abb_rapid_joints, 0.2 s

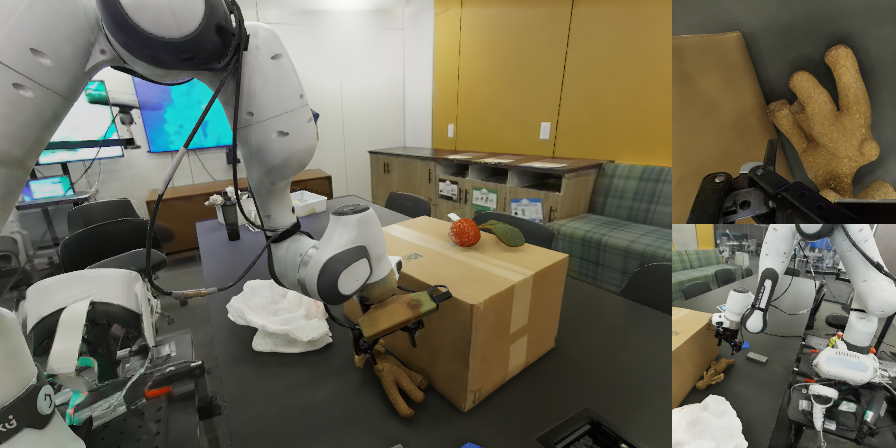R joints 5 40 -1 -125 -16 180 -61, 588 67 126, 24 0 -97, -96 16 -24, 84. Camera 279 -438 607, 35 89 -30, 92 -38 -7
MoveAbsJ [5.1,39.8,-0.7,-125.4,-15.7,180.0,-60.8], vmax, fine, tool0;
g_MoveTo 84.3;

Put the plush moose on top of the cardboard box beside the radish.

MoveAbsJ [21.2,37.3,-10.3,-130.0,-18.0,184.3,-58.4], vmax, fine, tool0;
g_MoveTo 84.6;
